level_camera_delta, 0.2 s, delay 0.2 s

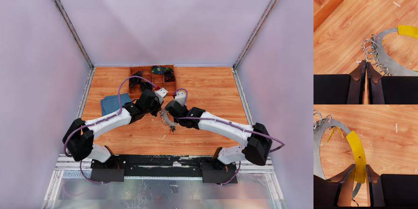R 110 803 402, -6 71 70, 99 -7 15, 18. L 7 799 448, 58 59 55, 70 -3 -71, 3. Camera 944, -1 86 51, 100 1 0

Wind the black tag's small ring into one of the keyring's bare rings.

R501500500500500499482 L495503497499499501497
